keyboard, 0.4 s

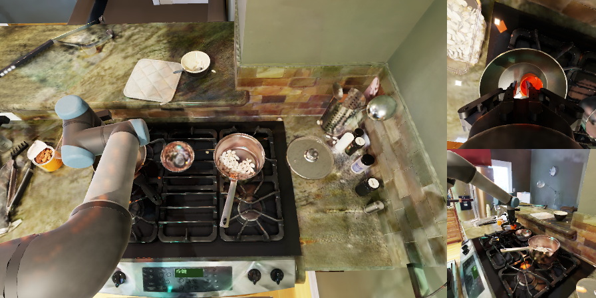R -407 820 406, 4 100 1, 96 -4 28, 22. Camera 915, 0 89 46, 100 0 0

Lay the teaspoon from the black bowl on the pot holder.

> d3 r75 w3 i1 e2
